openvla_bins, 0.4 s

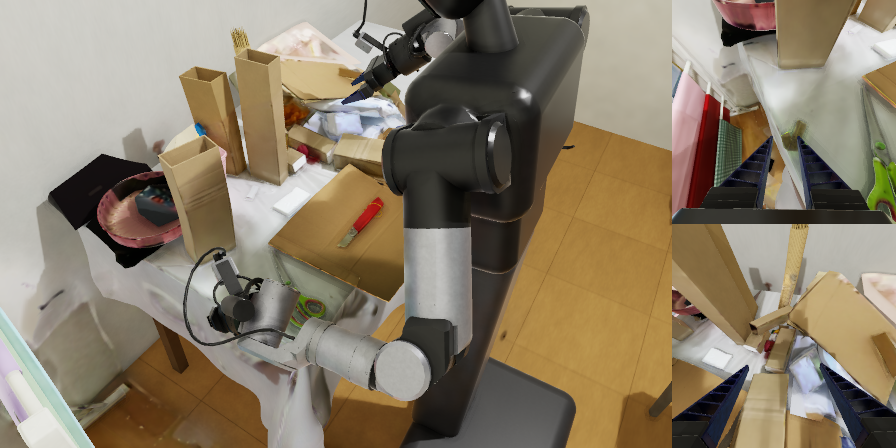R 35 -347 1413, -78 30 55, 26 -64 72, 103. L -220 172 1131, -41 1 91, 85 -38 38, 37. Camera 928, 0 -72 -70

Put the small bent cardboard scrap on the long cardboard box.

128 128 128 128 128 128 255 126 128 131 128 128 131 0
